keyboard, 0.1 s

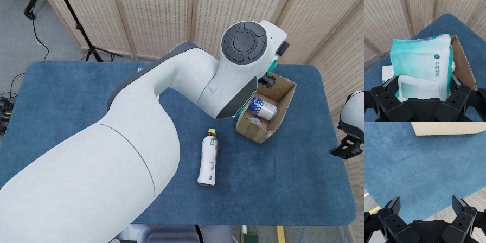R 482 617 189, 0 100 0, 51 0 86, 85. L 218 538 373, 36 84 42, 74 2 -67, 79. Camera 860, 2 93 37, 100 -2 0

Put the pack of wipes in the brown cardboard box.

L> d15 f2 q1 l1 x39
